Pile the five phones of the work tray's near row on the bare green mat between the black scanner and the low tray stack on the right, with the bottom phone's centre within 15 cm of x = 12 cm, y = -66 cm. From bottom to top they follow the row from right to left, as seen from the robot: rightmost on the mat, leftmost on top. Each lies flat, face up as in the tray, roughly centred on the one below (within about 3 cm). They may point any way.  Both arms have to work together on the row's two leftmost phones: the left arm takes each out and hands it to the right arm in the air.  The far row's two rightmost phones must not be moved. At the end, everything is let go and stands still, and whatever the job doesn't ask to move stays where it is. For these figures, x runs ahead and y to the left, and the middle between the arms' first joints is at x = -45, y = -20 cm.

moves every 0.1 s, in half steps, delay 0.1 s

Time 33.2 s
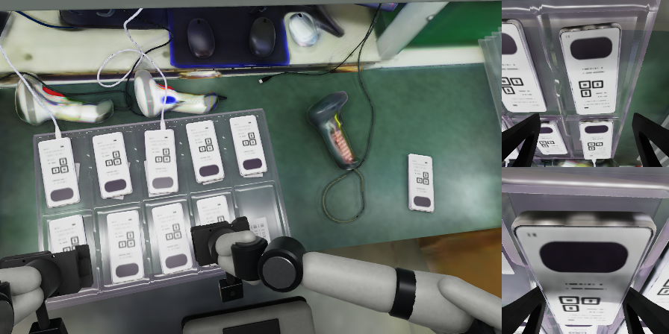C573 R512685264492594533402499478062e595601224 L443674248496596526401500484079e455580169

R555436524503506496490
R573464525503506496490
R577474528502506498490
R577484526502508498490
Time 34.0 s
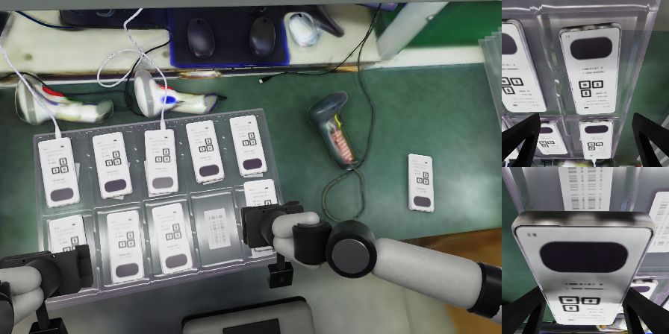C573 R536675271495594534401500486062e614590222 L443674248496596526401500484079e455580169

R572488519502506498490
R572486521
R573486523502504500490
R574488521502506498490
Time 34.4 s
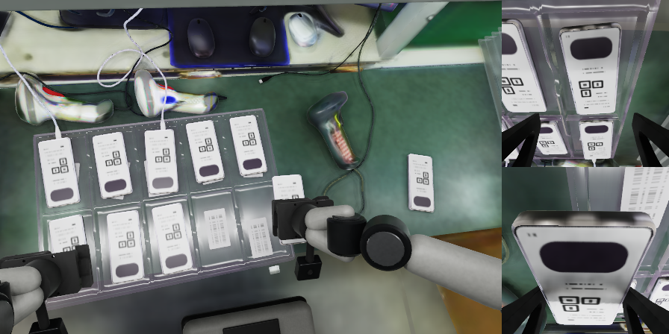C573 R550675274496594534400499490062e622587220 L443674248496596526401500484079e455580169

R574488519502506498490
R572488519
R573486523502504498490
R575488523502506498490
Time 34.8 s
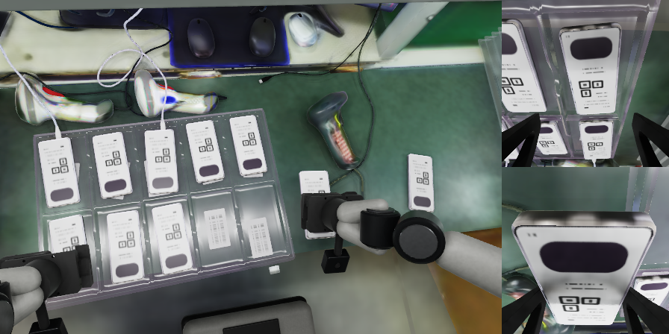C573 R564675277497594534400499494062e628584216 L443674248496596526401500484079e455580169

R573486525
R577488526502506498490
R581486528503508496490
R579486526503506496490
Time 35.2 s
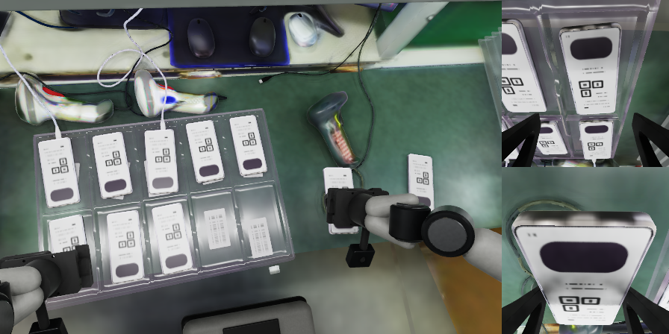C573 R577675279498594533400499498062e633581213 L443674248496596526401500484079e455580169

R577484528504504499490
R576484530504506499490
R576482530502508498490
R574482529502506498490
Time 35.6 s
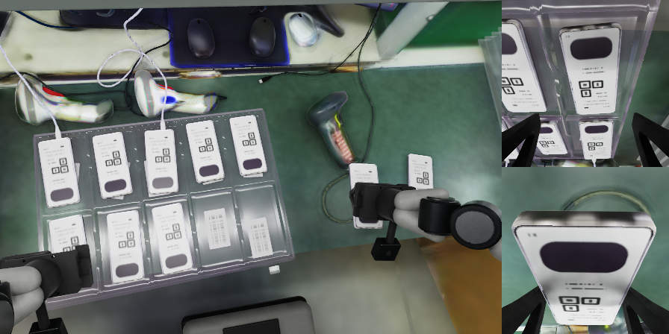C573 R591676282500594533400500501062e637580210 L443674248496596526401500484079e455580169

R575484527504506501490
R577486526504506501490
R577488524502508498490
R578492522500508498490
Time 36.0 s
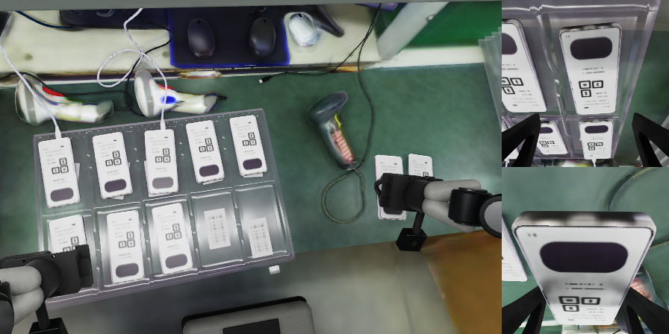C573 R605674287501594534400500505062e639578208 L443674248496596526401500484079e455580169

R574496519500506500490
R574504517
R574508517500506498490
R545504511
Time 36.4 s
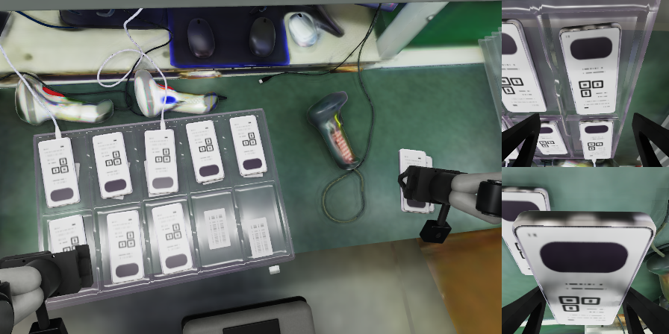C573 R619674291503594535400500508062e640579208 L443674248496596526401500484079e455580169

R535510509
R533514511
R541518512
R522512503
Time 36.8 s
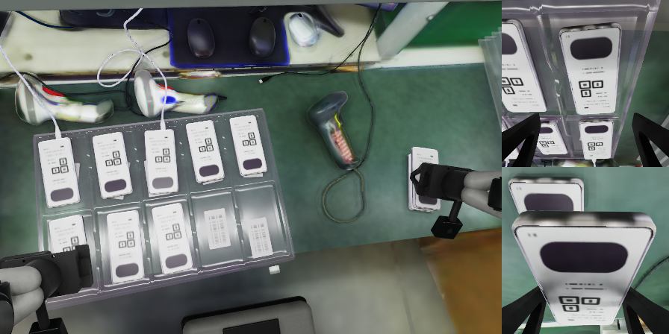C573 R628677293504594535401501510062e640581208 L443674248496596526401500484079e455580169

R509510505500502502490
R507508509
R511510508
R514510504
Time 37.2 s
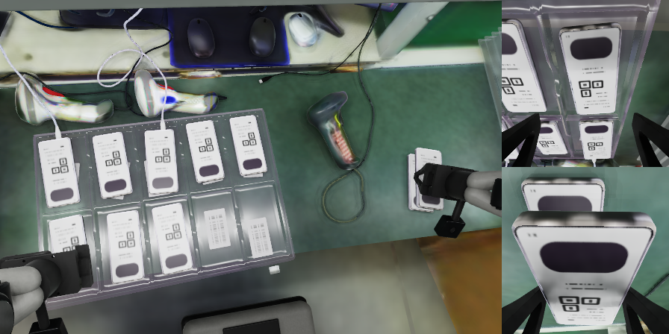C573 R631680293504594535401500511062e640584209 L443674248496596526401500484079e455580169

R507506505
R505504507
R505502507
R507504505
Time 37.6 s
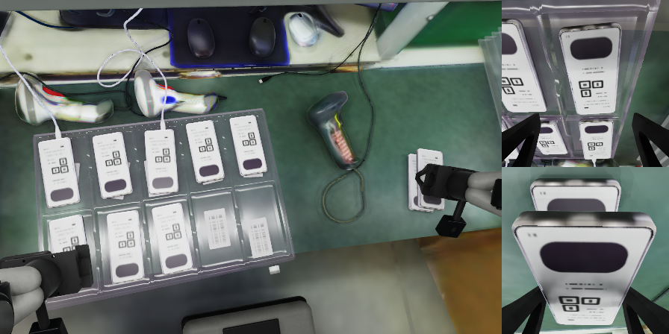C573 R633682294504594534401500511062e639585210 L443674248496596526401500484079e455580169

R505504505
R501500504
R500496502
R497494504
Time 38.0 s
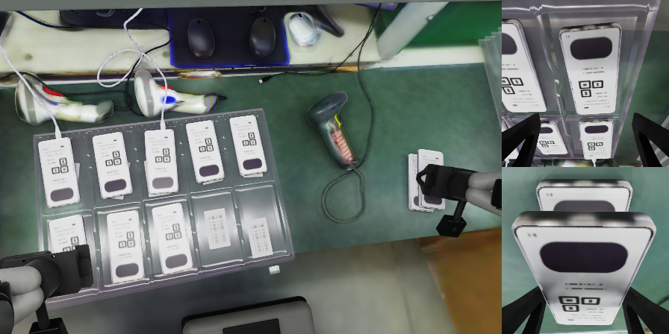C573 R635684294504594534401501511062e639586210 L443674248496596526401500484079e455580169

R497494504
R497494504
R497494504
R499494504
R499496504
R500496502
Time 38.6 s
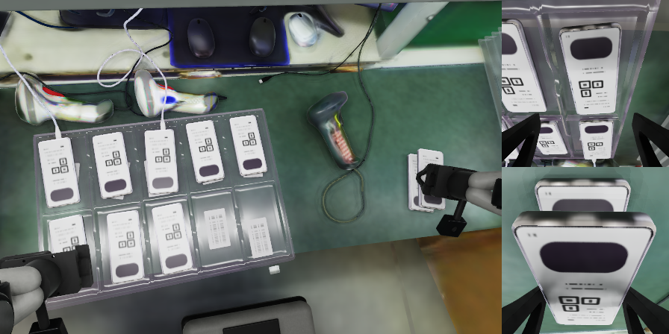C573 R634683294504594534401500511062e639586210 L443674248496596526401500484079e455580169

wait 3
R500516500
R500532500
R500542500
R497548495
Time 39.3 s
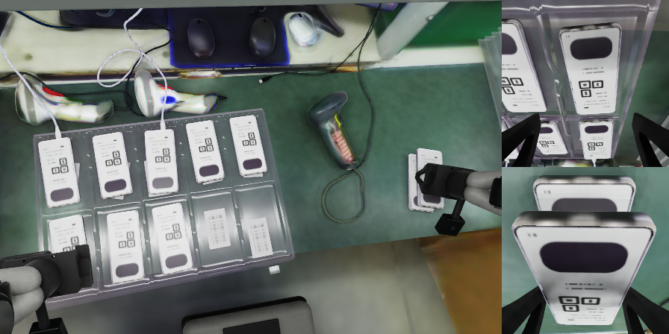C573 R635686295504594534401501511062e638588211 L443674248496596526401500484079e455580169

R498530500
R498514502
R499502504502498500515
R499500504502498500515
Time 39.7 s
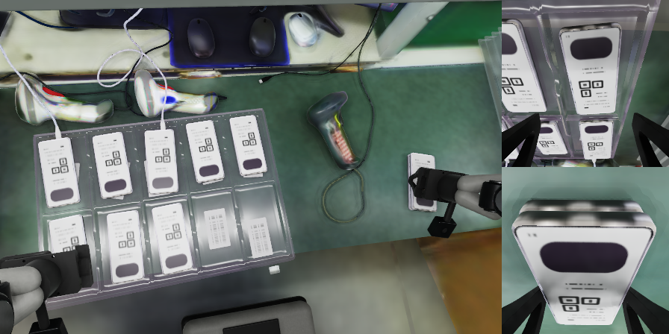C573 R634691294504594534401500511062e636591212 L443674248496596526401500484079e455580169

R502502502502500500514
hold
hold
hold
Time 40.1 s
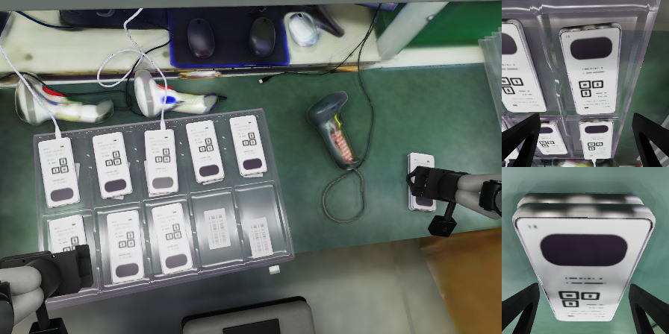C573 R634690295504594535401500510074e637591212 L443674248496596526401500484079e455580169

hold
R500480498
R500458498
R490428499
R482406501
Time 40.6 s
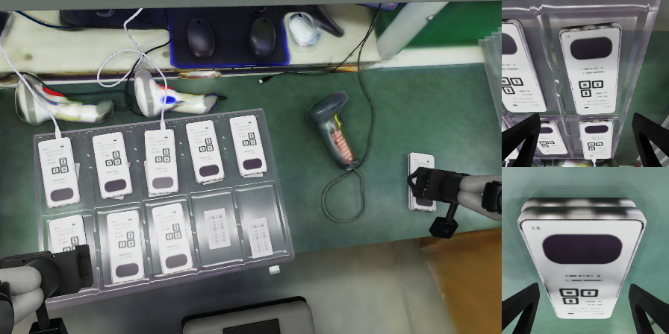C573 R634688294503594534401499511074e638589211 L443674248496596526401500484079e455580169

R462416498502496498500
R451440491
R440470483498494498500
R432482484500494500500
